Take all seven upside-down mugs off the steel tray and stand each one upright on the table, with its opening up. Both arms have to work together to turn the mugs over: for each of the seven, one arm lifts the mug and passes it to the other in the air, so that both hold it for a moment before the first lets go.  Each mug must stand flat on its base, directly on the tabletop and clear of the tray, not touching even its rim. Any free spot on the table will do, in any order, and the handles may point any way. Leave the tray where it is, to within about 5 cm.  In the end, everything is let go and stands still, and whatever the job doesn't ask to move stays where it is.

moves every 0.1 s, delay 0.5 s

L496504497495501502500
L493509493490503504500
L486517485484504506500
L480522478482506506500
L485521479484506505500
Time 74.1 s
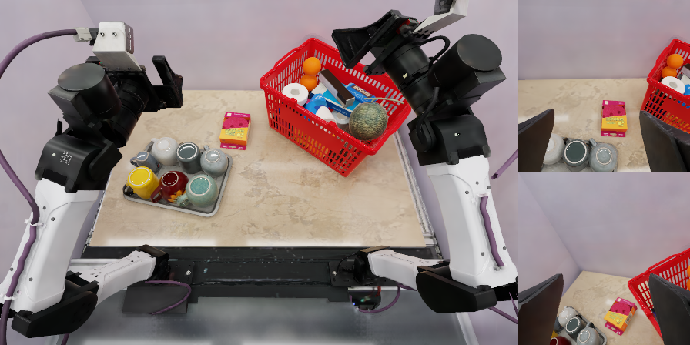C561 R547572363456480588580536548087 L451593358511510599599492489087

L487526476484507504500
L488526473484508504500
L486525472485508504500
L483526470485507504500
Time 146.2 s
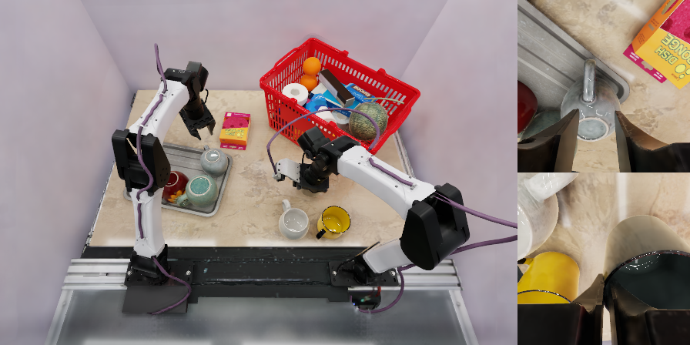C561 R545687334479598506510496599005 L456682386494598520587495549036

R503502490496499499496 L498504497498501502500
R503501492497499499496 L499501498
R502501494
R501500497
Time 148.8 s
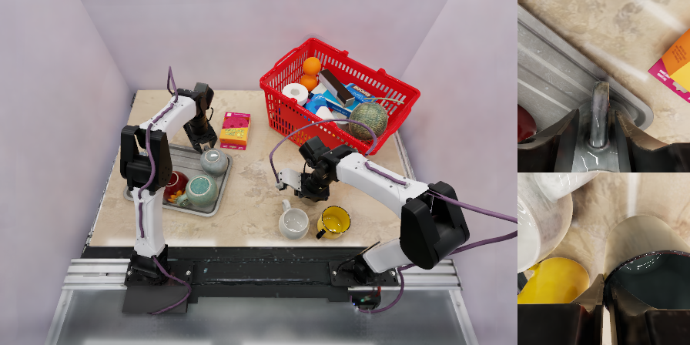C561 R546695329478597499507502600005 L454701383489598515588503548036

R500503503 L502503503
R499503503 L502502503
R499503503 L502501503
R499503503 L501501503
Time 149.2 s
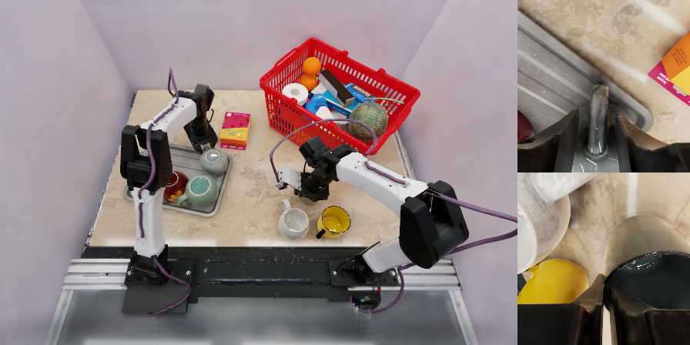C561 R546695330477597500508502600005 L454702383489598515588502548036

R499503503 L501500502
R499503503 L501499502
R499503503
R499503503 L501498501
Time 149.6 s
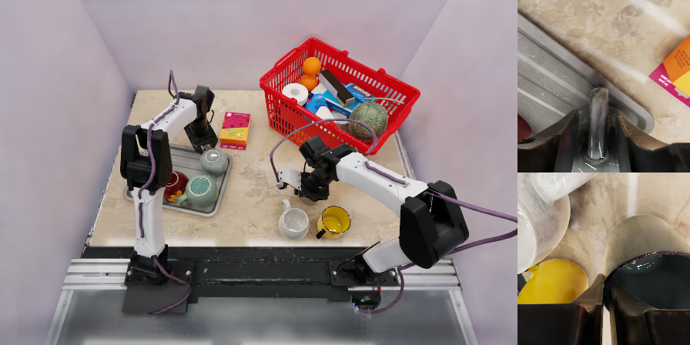C561 R546695330477597500508502600005 L454703383489598516588502548036

R499503503 L501498500
R499503503
R499503503
R499503503 L500498500
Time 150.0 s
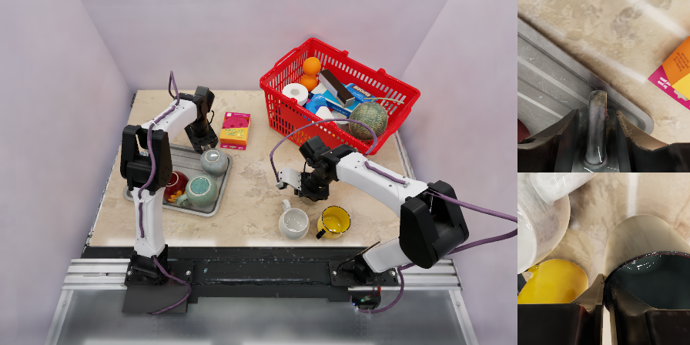C561 R546695330477597500508502600005 L454704383489598517588502548036

R499503503 L500497500
R499503503 L500497500
R499503503 L500497500
R500503503 L500498500
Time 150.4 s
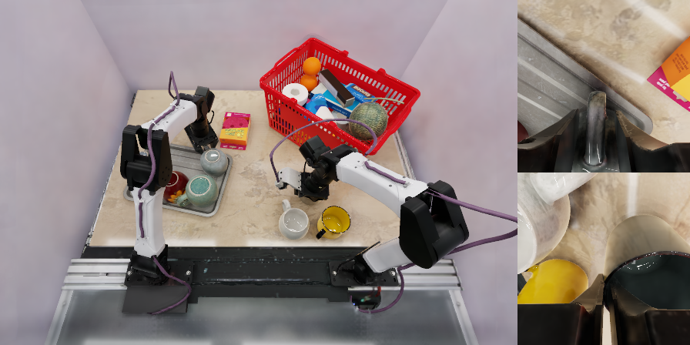C561 R546695330477597500508502600005 L454704384489598517588501548036

R499503503 L500498500
R499503503 L500498500
R499503503 L500498500
R499503503 L500498500
R499503503 L500498500
R499503503 L500498500
R499503503 L500498500
R499503503
R499503503501500500526 L500498500500501500464
R499503503501500500526 L500498500500501500464
R500503502501500500522 L500498500500501500478
R503500497 L500498500500500500483
R504499494 L500498500500500500483
R504499494 L500499500500500500483
R504498495
R503498495
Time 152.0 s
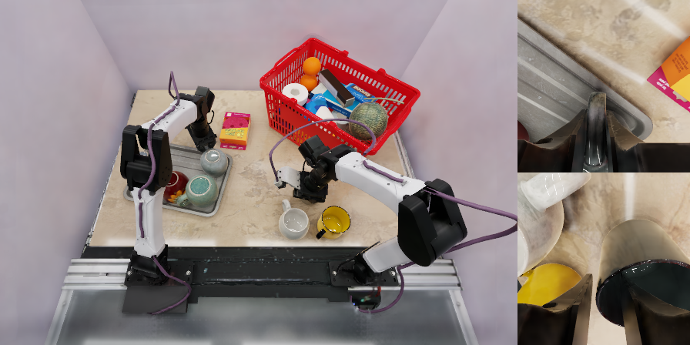C561 R545696332476597501508501600030 L454704384489598517588501548018

R503498496
R505489497 L500490500
R506481498 L500482500
R505469500500503502500 L502469499503500493490
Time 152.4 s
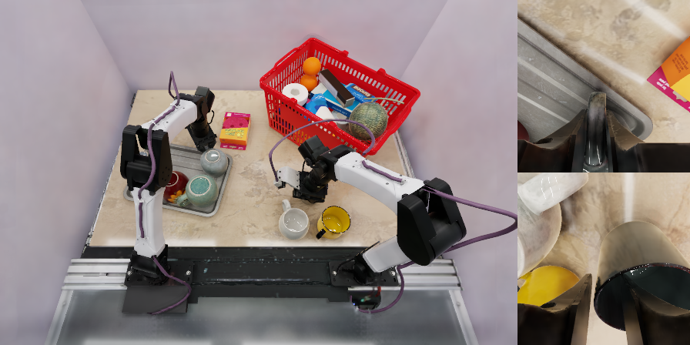C561 R545697332476597501508501600030 L454704384489598517588501548018

R502459503501505505500 L504457500506500486490
R491458505500510512500 L506453500509500480490
R482463502498513517500 L508456497510500476490
R470470498495515521500 L506467495509500474490
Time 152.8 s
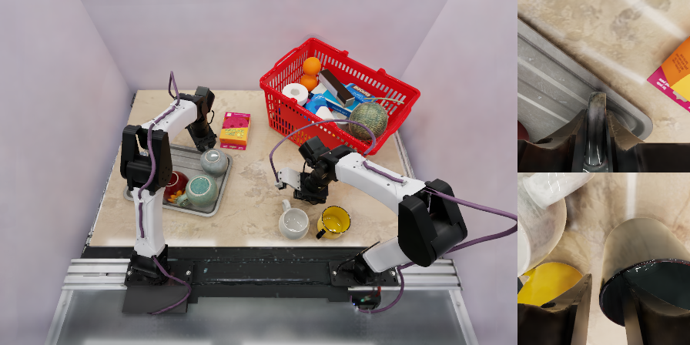C561 R546696330477597500508502600030 L454704383489598517588502548018

R461472497493515523500 L509477497509501474490
R454470499492515526500 L514480498510503473490
R449468502492515528500 L517477500512504472490
R445466505492514529500 L519472501514505471490
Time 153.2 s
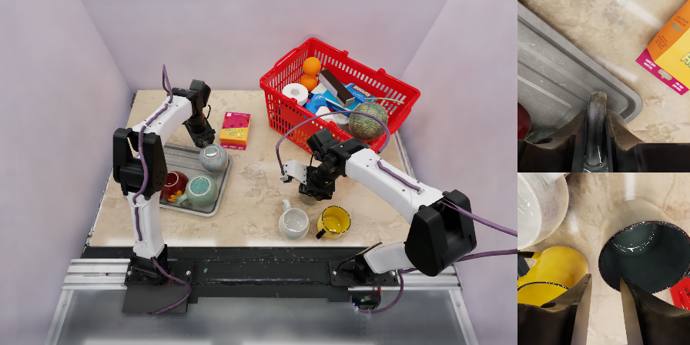C561 R548687331473596503513501599030 L455693382497598522587492548018

R443464508492513530500 L520468502516505471490
R442463509492512530500 L521466501517505471490
R442462510491511530500 L522466499517505471490
R445462510490511530500 L523466497517506470490
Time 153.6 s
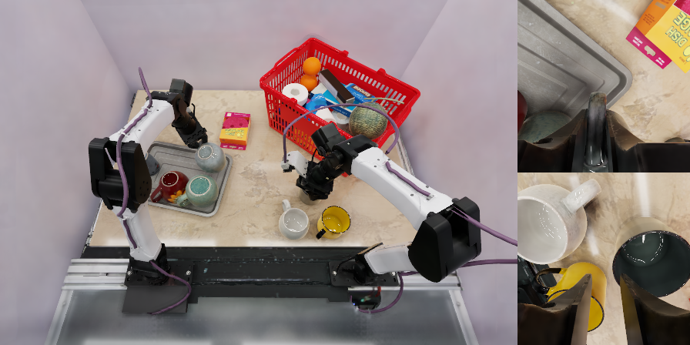C561 R541681329458591501526511596030 L455687377515595526583474549018

R447462512489510530500 L523464496517506470490
R450462513488509530500 L523462495517505469490
R452464512487508530500 L523459494517506469490
R455467511486507529500 L524457491518506469490
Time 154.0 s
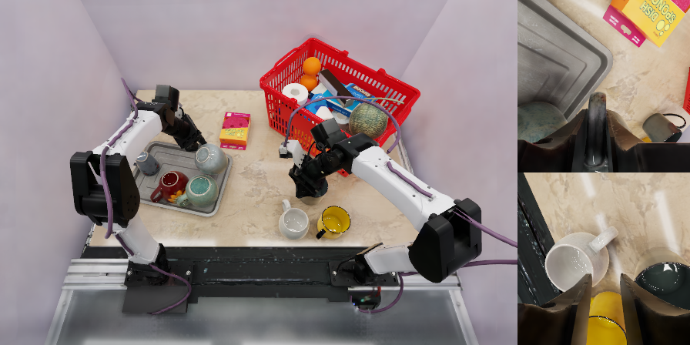C561 R530675329440580501535526590030 L457681373533588535577453544018

R459470510484507528500 L524454489518506469490
R464473509482506526500 L523452485518507469490
R466472510481505525500 L523449482518507469490
R470472510481504524500 L522446480518508469490
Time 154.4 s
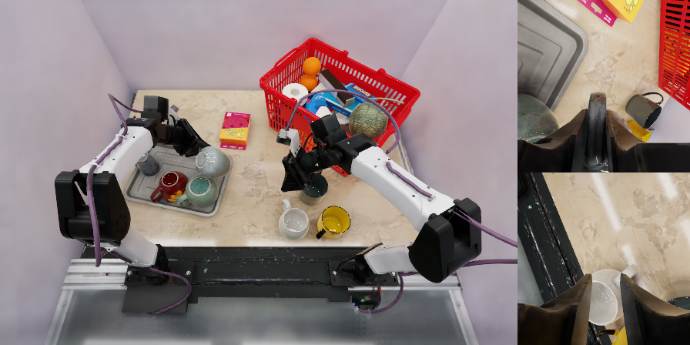C561 R519668331423564502538543582030 L461676368550575543567435536018

R473473509481503523500 L521446477517508469490
R479478507486502518500 L517453484514508475490
R483480506488501516500 L514456485512509478490
R486481505490500514500 L512459486511509480490
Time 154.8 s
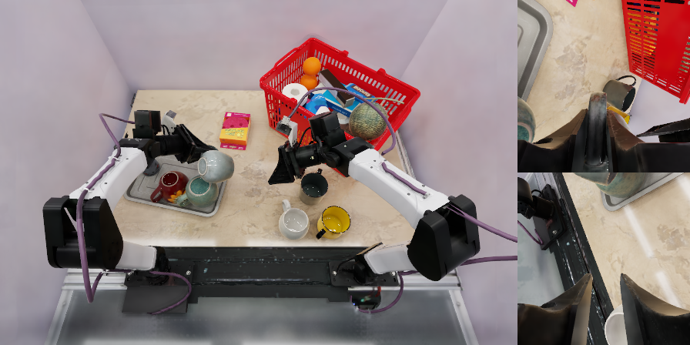C561 R510662333411546502534562571030 L466669361565558550552419527018

R487484504491499513500 L511464484509508482490
R489487504491499511500 L510467483508508483490
R491490504494499509500 L508471489508507487490
R492491503495498508500 L507474492507508489490
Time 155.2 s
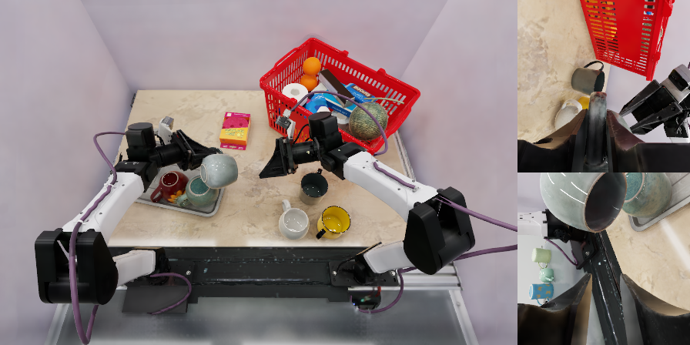C561 R505658335405531502526578556030 L470660353575537554534407516018

R493492503496498507500 L507478493506508490490
R493493503496498506500 L507481492505508491490
R494494502496498506500 L507482491505508491490
R494495502497498505500 L508481490506508491490
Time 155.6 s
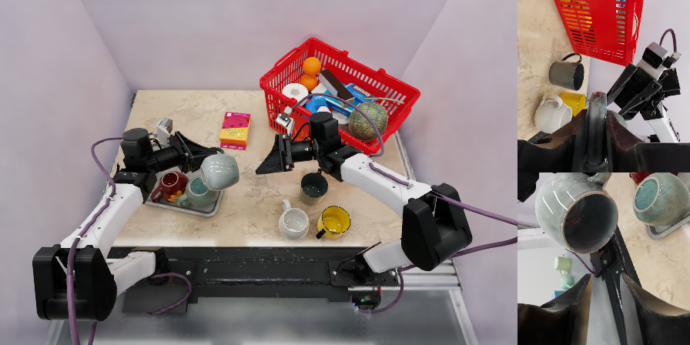C561 R502655336403522501520586548030 L472653349580525554523403511018

R494496501497498505500 L508481490506508492490
R494496502497498505500 L508482490506508492490
R495497501498498504500 L507484493505507494490
R495497501499498504500 L505487495504506495490
